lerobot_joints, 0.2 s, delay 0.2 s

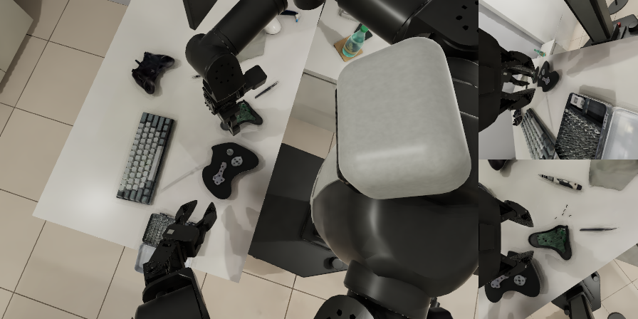R joints -81 -30 96 -92 74 -75 30, 379 -119 47, 1 0 -100, -84 54 -1, 65. L joints -47 78 -66 -122 -125 -32 37, 330 152 131, 0 -71 -71, 94 24 -24, 42. Camera 222 149 940, 8 -19 -98, -93 -38 0
{"right_j1.pos": -80.7, "right_j2.pos": -29.7, "right_j3.pos": 96.4, "right_j4.pos": -92.2, "right_j5.pos": 74.1, "right_j6.pos": -75.3, "right_j7.pos": 29.7, "right_grip.pos": 71, "left_j1.pos": -46.8, "left_j2.pos": 77.6, "left_j3.pos": -66.5, "left_j4.pos": -121.8, "left_j5.pos": -125.1, "left_j6.pos": -31.5, "left_j7.pos": 37.2, "left_grip.pos": 46}

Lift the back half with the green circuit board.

{"right_j1.pos": -81.5, "right_j2.pos": -28.9, "right_j3.pos": 101.3, "right_j4.pos": -91.6, "right_j5.pos": 76.3, "right_j6.pos": -71.1, "right_j7.pos": 26.3, "right_grip.pos": 28, "left_j1.pos": -46.8, "left_j2.pos": 77.6, "left_j3.pos": -66.5, "left_j4.pos": -121.8, "left_j5.pos": -125.1, "left_j6.pos": -31.5, "left_j7.pos": 37.2, "left_grip.pos": 46}
